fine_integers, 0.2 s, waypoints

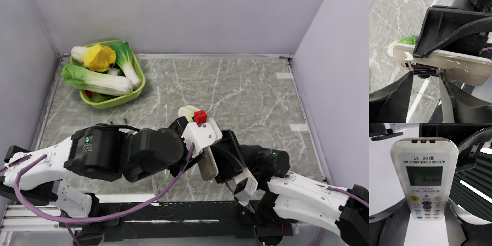R 79 -44 401, -28 82 49, 9 -49 87, 49. L 70 -25 419, 50 -72 -48, -86 -47 -20, 40. Camera -186 11 961, 51 -3 -86, -2 -100 3
7873,-4400,40131,2964,-14538,-25151,4901,7032,-2473,41915,20122,-13579,13448,3969

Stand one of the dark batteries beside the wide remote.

8096,-4438,40039,2819,-14568,-25255,599,7648,-1841,42198,19801,-13665,12985,5469
